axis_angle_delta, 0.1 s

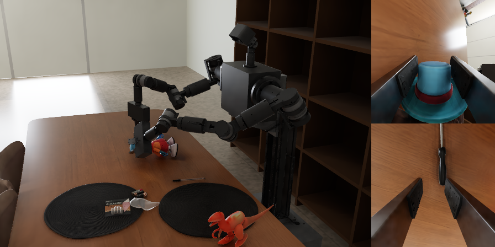R 497 -336 50, 1 -1 -100, -34 94 -1, 32. L 597 -76 74, 32 -75 -58, -13 -64 76, 46. Camera 946 1679 845, -32 -88 -34, -94 34 0

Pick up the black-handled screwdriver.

right position: -0.2 0.4 -0.4; rotation: 0.00 0.06 1.00 1.5; gripper: 2.6
left gripper: 6.8
